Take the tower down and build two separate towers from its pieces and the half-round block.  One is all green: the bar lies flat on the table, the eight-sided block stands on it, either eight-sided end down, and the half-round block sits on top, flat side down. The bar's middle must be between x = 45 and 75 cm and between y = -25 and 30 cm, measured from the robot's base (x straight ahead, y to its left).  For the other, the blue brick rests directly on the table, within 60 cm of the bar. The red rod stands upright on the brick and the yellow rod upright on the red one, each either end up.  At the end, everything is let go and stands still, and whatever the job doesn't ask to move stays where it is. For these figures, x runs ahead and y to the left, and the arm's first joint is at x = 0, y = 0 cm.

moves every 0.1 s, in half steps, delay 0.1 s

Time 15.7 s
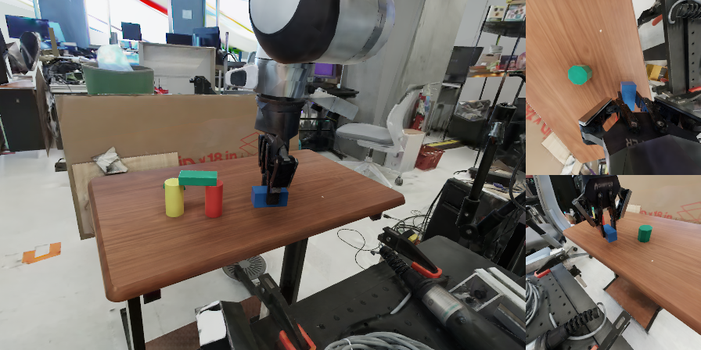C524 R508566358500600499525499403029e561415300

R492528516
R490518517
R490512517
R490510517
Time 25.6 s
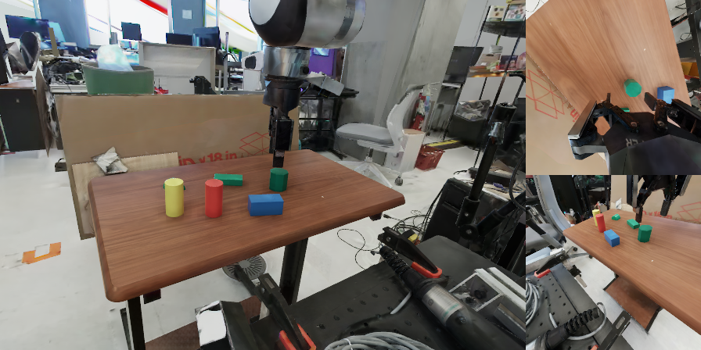C524 R512562389502600500508500400072e562423312

R507540476
R503534485
R504524489500500502485
R504518491500500502485
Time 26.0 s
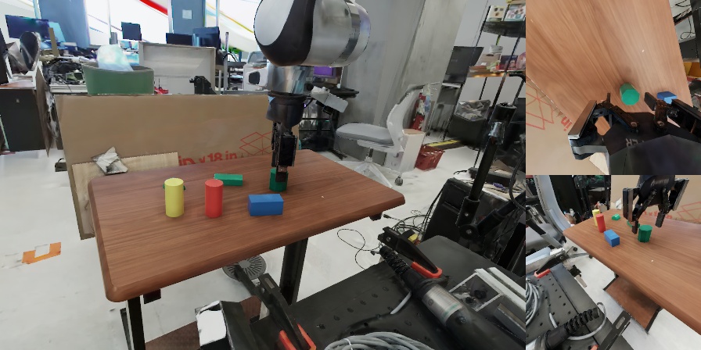C524 R513567386501600499508499400069e562425313

R504508493502500501488
R504504493
R504500493
R506498490
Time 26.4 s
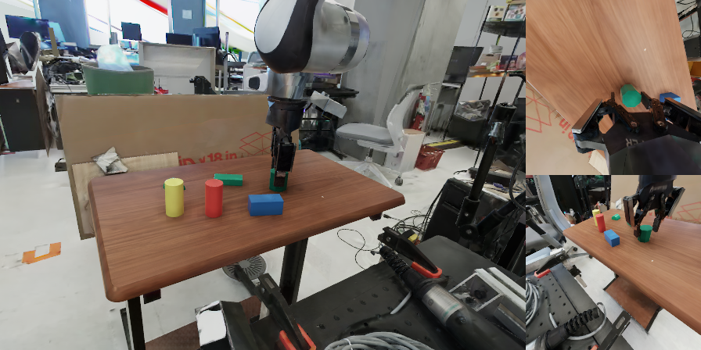C524 R512569387500600500508500400057e561426314

R506498490
R506498490
R506498490
R506496492
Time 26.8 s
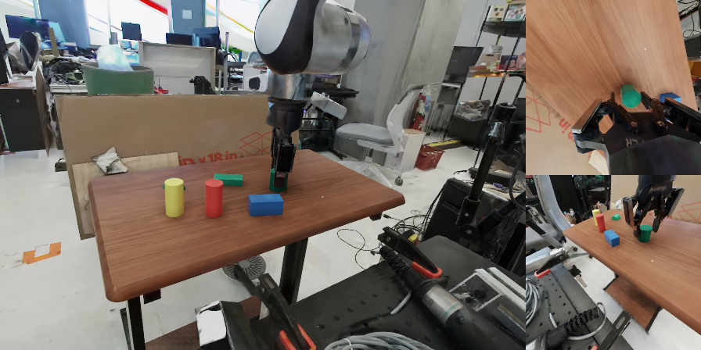C524 R512569386500600500508500400057e561426314

R507494494
R505492497
R504492499
R502492500
